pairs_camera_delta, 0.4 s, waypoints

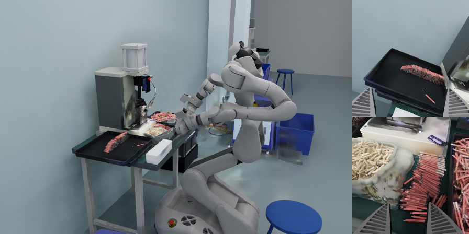R 11 45 2137, -60 74 31, 10 -32 94, 62. L -90 73 1681, -86 23 46, 23 -62 75, 119. Camera 825, 0 -94 -34

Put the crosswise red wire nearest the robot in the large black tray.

R: position x=+8 y=+34 z=+29 rotation rx=+0.9 ry=+2.5 rz=-1.1 grip=+1
